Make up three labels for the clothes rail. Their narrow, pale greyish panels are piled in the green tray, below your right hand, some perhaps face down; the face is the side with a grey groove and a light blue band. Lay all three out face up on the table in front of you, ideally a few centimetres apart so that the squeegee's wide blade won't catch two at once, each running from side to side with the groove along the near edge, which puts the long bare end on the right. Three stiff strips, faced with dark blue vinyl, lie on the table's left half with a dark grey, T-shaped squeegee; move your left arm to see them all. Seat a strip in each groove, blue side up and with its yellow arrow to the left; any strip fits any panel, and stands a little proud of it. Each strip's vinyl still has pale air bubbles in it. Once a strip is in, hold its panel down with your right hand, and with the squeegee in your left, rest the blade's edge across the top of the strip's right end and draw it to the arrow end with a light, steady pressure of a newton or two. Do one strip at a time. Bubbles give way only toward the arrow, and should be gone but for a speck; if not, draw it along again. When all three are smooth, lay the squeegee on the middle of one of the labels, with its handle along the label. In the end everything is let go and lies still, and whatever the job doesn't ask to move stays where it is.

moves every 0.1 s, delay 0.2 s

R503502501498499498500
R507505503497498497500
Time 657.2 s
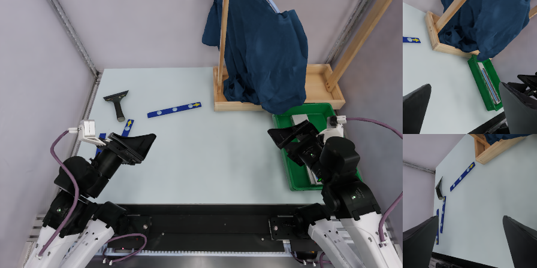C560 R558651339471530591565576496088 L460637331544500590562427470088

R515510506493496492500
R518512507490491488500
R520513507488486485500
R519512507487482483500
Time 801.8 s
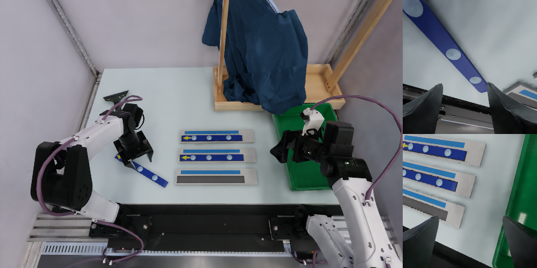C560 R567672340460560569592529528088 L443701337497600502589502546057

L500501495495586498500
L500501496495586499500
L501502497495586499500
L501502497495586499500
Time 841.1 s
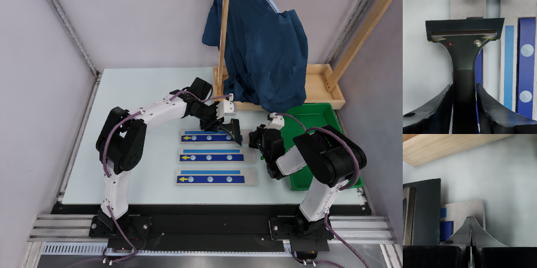C560 R551707376486537592593537499000 L516694373570571505503505400028

R499509498497500499500 L479517488494501507490
R500509497496500499500 L472520483492501509490
R500509497496500499500 L465517485493500509490
R500509497496500499500 L462512488494500508490
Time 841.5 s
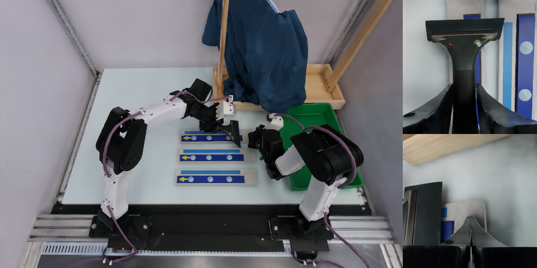C560 R550707376485536592593537500000 L515695372569573504501504400028

R500509497496500499500 L459510490494500509490
R500509497496500499500 L458511491494500509490
R500509497496500499500 L458511490494500509490
R500509497496500499500 L457512489494500510490
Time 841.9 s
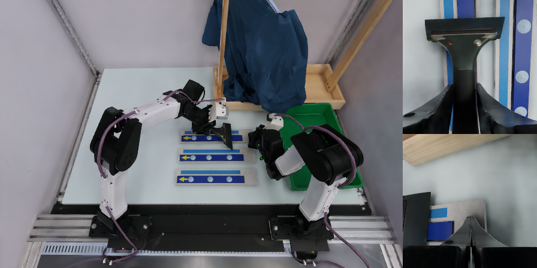C560 R550707376485536592593538500000 L507697371566575502501502400028

R500508498496500498500 L456512488494500510490
R501508498496500498500 L456513488494500510490
R501508497496500498500 L455514487493500511490
R501509497496499498500 L455514487493500511490
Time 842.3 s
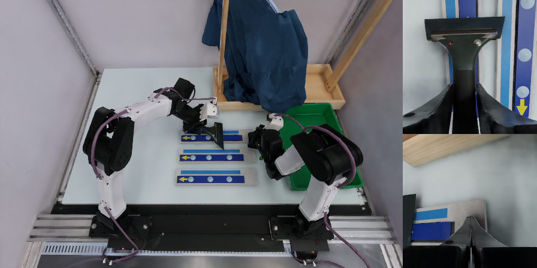C560 R550707376486536592592538499000 L497696371564577503501502400028

R501508496497499498500 L455514487493500511490
R501508496497499498500 L454514486493501511490
R501508496497500499500 L454514485493501512490
R501508496497500498500 L454514485493501512490
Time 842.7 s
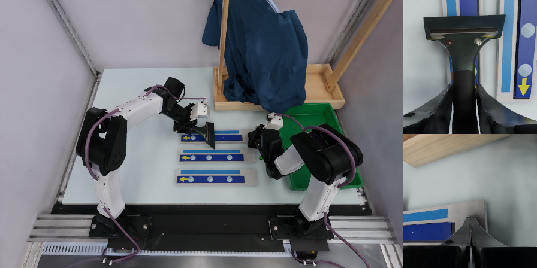C560 R550707376486536592592538499000 L487696372561579502501502400028

R501508496497500499500 L454514484492500512490
R502508496497499498500 L453515483492500513490
R502508496496499499500 L452515483492500513490
R501508496496499498500 L451515482492500513490
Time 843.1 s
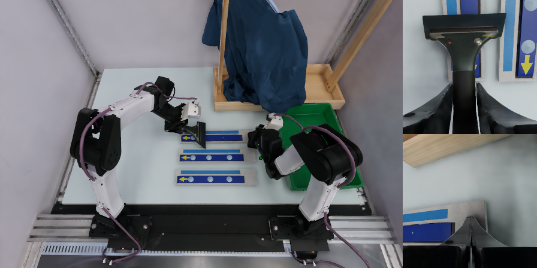C560 R550707376486536592593538499000 L479696372559581502501502400028

R501508496496499499500 L452515482491501513490
R501508496496499499500 L452515482491501513490
R501508496497499499500 L453514481491501512490
R501508496496499499500 L454514481491501512490
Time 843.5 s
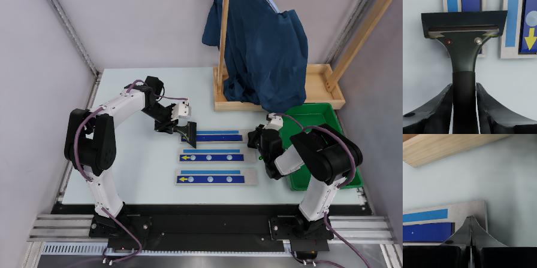C560 R550707376486536592593538499000 L470697372556583503501502400028

R502508496496499498500 L461513481491500511490
R502508496496499498500 L467508481492500509490
R501508496496499498500 L473504481493501508490
R501508496496499499500 L476501482494501507490
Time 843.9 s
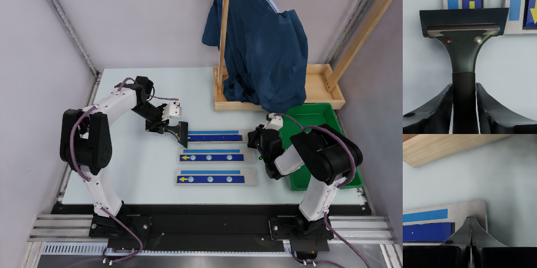C560 R550707376486536592593538499000 L461697373553585503501502400028

R502508496496499499500 L480502482493501506490
R501508496496499499500 L485501482493500504490
R501508496496499499500 L488500483494500503490
R502508496496499498500 L489498483494500503490
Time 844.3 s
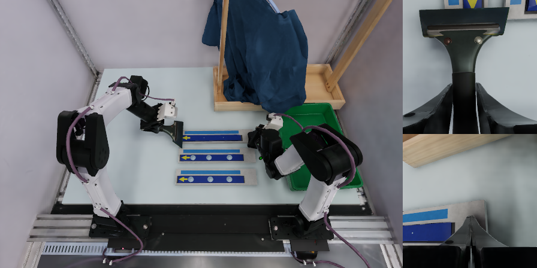C560 R550707376486536592593538499000 L456696372550586504500504400028

R502508496496499498500 L489496484495500503490
R502508496497499498500 L490497484495500502490
R502508496496499499500 L491500484494500502490
R501508496496499499500 L492503484493500502490
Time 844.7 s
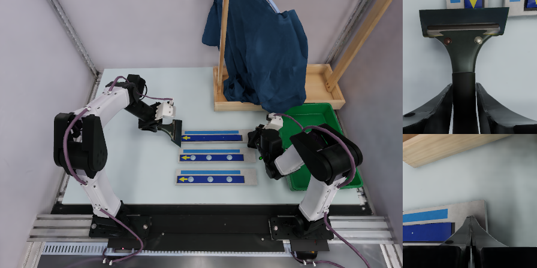C560 R550707376486536592593538499000 L455693373551586506500507400028

R501508496496499499500 L493506483492500503490
R501508496496499499500 L494507483491499503490
R502508496497499498500 L494507483491499502490
R502508496497499498500 L494507483491499502490
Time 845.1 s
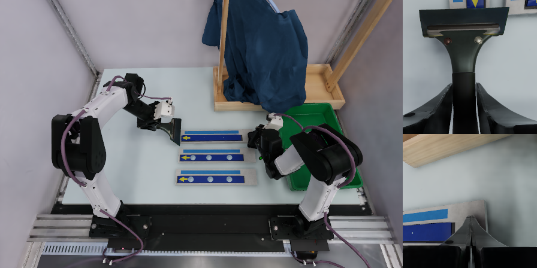C560 R550707376486536592593538499000 L455692373551586508500509400028

R502508496496499498500 L494507484492499502490
R501508496496499499500 L495506487493500502490
R501508496496499499500 L496505491495500502490
R501508496496499499500 L497503496
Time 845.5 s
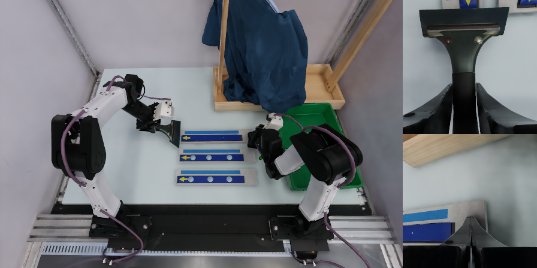C560 R550707376486536592593538499000 L454692370550586504500504400028

R501508496496499499500 L499503500
R502508496496499498500 L499502502
R501508496497499498500 L500502502
R502508496497499498500 L500502502
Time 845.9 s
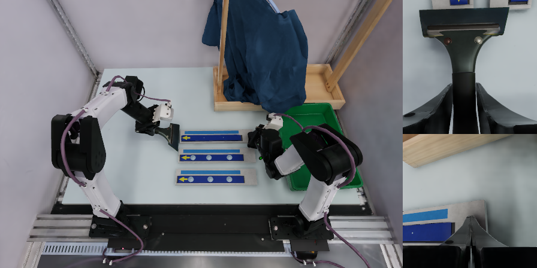C560 R550707376486536592593538499000 L453693368549587501500501400028

R501508496496499499500 L501502502
R502508496496499499500 L501502502
R501508496497499499500 L501502502
R501508496496499499500 L501502502
R502508496496499499500 L501501502
R502508496496499498500 L501501502
R502508496496499498500 L500500502
R502508496496499498500 L500499502
R501508496496499499500 L501499502
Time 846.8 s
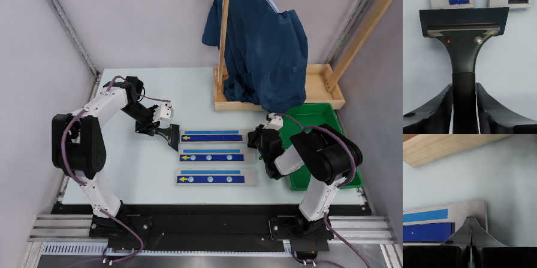C560 R550707376486536592593538499000 L453694368549587500500500400028

R501508496496499499500 L501499502
R501508496496499499500 L500499502
R502508496496499498500 L500499502
R502508496497499498500 L500499502
R501508496496499499500
R501506497497499499500 L500496502502500499490
R501504497 L500492502503500499490
R501498498499499499500 L501483502506500498490
R500492500501499500500 L501474502508500497490
R500483498 L503465502511500496490
R500474496502499500500 L506457502513500494490
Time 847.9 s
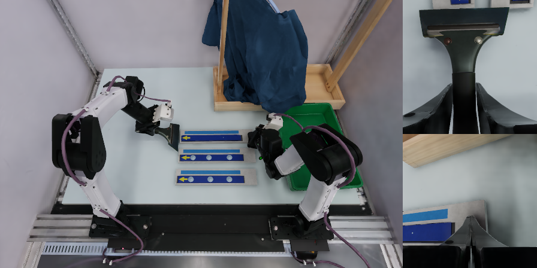C560 R550707376486536592593538499000 L453693368549587501500501400028

R500467487499498500500 L518457501511500494490
R499460481497496500500 L530461499508500494490
R498465474495491500500 L544471496504500494490
R498476470492487500500 L553478493502500494490
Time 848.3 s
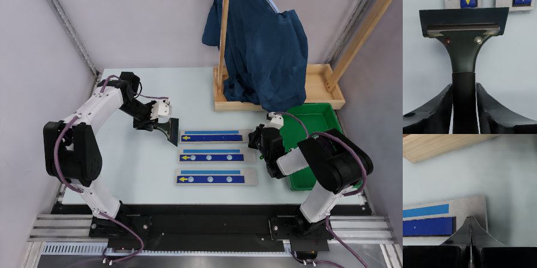C560 R550704374486541590593536498000 L453685369550586509500510401028

R497490471491486500500 L549482492501498494490
R498499471490484499500 L546485492502497494490
R499498472491484500500 L544488492502496495490
R499494474493483501500 L546491491502496495490
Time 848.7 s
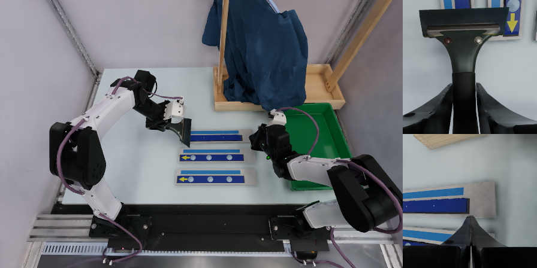C560 R548698365477548584593537505000 L467683367552585507497509400028

R498494479496485501500 L548494488502496496490
R497498484499487501500 L546498487501495496490
R496501488501489501500 L544500487501495497490
R498503494503493502500 L544501488501495497490
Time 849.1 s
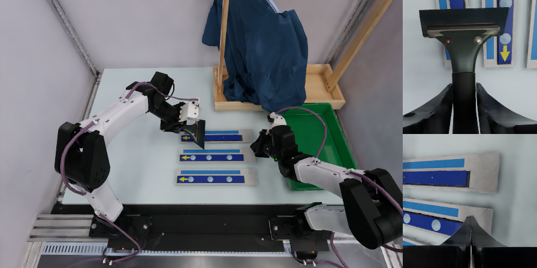C560 R548701356465560572592538513000 L483683363554584506497510401028

R499504500505496502500 L545502490501495497490
R500504506507498502500 L544505490500495497490
R500499510509498502500 L545508491499495498490
R499491514511499503500 L546509491499495498490
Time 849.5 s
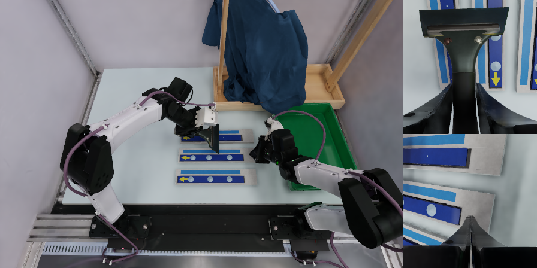C560 R548707351463565566591538515000 L496683359556583507497510401028

R499488514511499503500 L547506493500495497490
R500488513510499503500 L549504496501495496490
R500488511510499502500 L547501499503495495490
R501488510509500502500 L539499503503495495490
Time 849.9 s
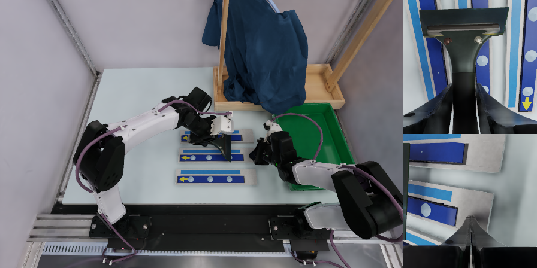C560 R547708352461563567591538516000 L508689353554584503496505400028

R501488510509500502500 L528505504503495495490
R502488510508500502500 L519507507503495495490
R502488510508500502500 L515506508504496495490
R501488509508500501500 L511508506503497496490
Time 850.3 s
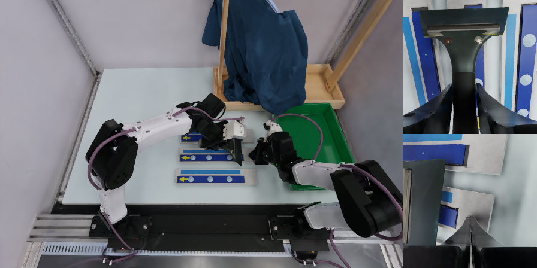C560 R547708352461563568591539517000 L516692352555584503498505400028

R499488509507500501500 L507511502502497498490
R498489507506499501500 L503509498
R498490507505500501500 L500507495501498499490
R499492504503500501500 L499503494500498499490
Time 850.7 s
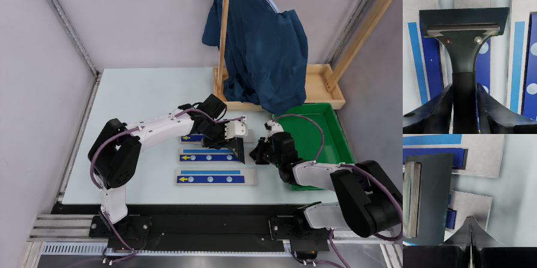C560 R548707353461560570591538518000 L518694353557582506500507400028

R499495502 L500499495
R500498501 L500495496501498499490
L499495494
L498494494
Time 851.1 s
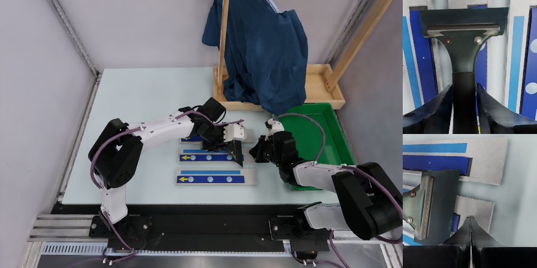C560 R548705355460557572590538520000 L516696352555583504500505400028

L499494494
L501491497502499498490
L501490497502499498490
L501490497502499498490
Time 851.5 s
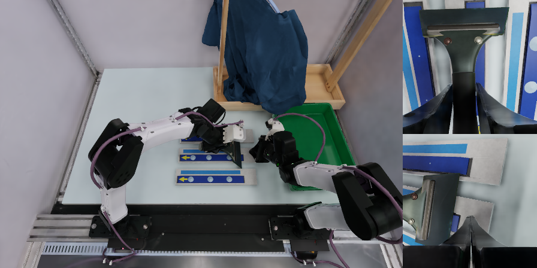C560 R548705355460557572590538520000 L515698351554584504500504400028

L502490497502499498490
L501490497502499498490
L502490499502499497490
L502493501502499498490
L502497503
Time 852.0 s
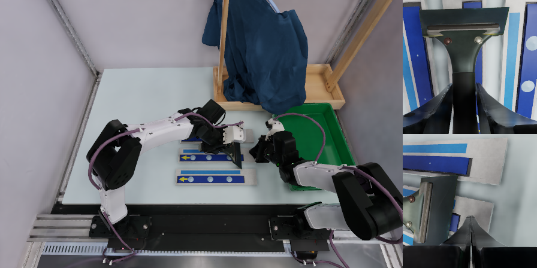C560 R548705355460557572590538520000 L515697350555584504500505400028

L502500503
L502501502
L501502501
L501502501
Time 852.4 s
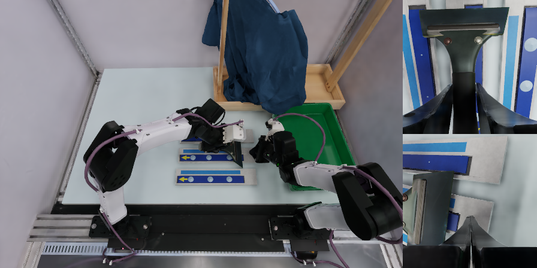C560 R548705354460558571590538519000 L516695350556583506501506400028

L501502500
L500502500
L500502500
L500502500
L500502500
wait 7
R500502499
R501505499499500499500
R503509497497500499500
R504512496496500498500
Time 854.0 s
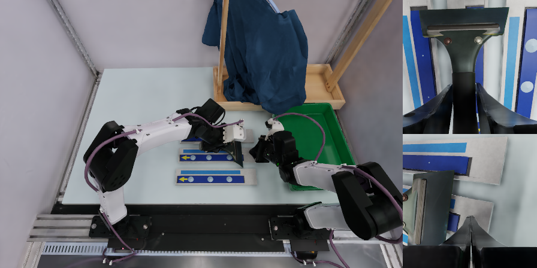C560 R548706354460558571590538519000 L516695350556583506501507400028

R504511497497500498500 L493506496497500502490
R503510496497499498500 L486510492495500504490
R502507497 L477513489494500506490
R502507496 L468517485492500508490
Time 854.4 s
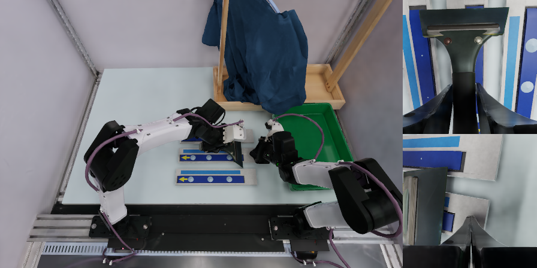C560 R548708354461560570591538517000 L516695350556583506501507400028

R503507496498499498500 L462516484492501509490
R503507495498500497500 L460509488493501508490
R503507495498500497500 L455506489494501509490
R503507495498500497500 L451503488495501509490
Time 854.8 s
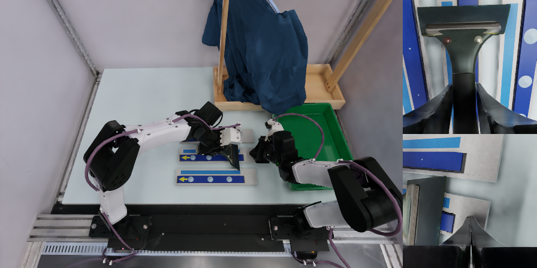C560 R548708354460560569590539518000 L511699349553585503501502400028

R504507496498500497500 L450501488495501509490
R504507496498500497500 L450501488495501509490
R503507496 L451501488495501509490
R503507495 L451501487495501509490
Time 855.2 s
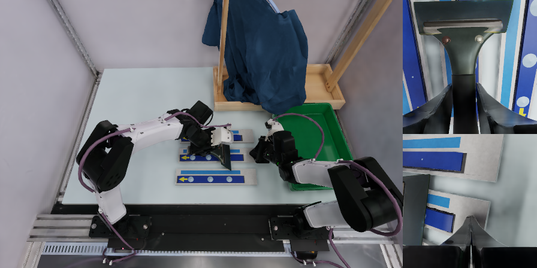C560 R548708354460560569590539518000 L501700349549587501501501400028

R503506496 L451501486495501509490
R503506496 L451502486495502509490
R503506496 L452501486495502509490
R503506496 L452501486496502509490
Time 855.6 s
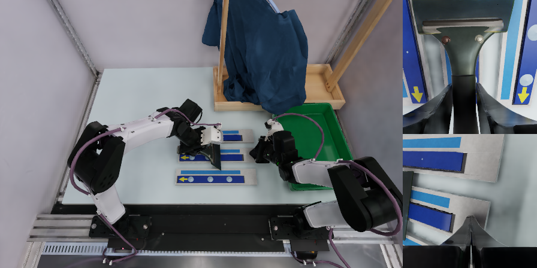C560 R548708354460560569591538519000 L493700349546589501502500400028

R503506496 L452501486495502509490
R503506496 L452501485495502509490
R503506496 L452501485495501509490
R503506496 L452501484495501509490
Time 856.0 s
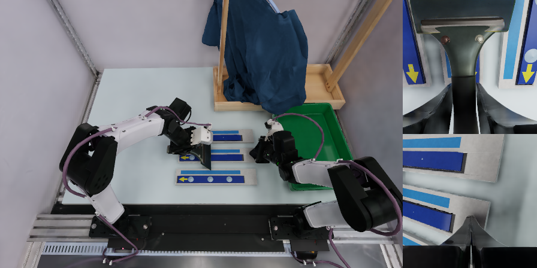C560 R548708354460560569591538519000 L482700350542591500501499400028

R503506496 L451501483495501510490
R503506496 L451502483495502510490
R503506496 L451502483494502510490
R503506496 L452502482494502510490
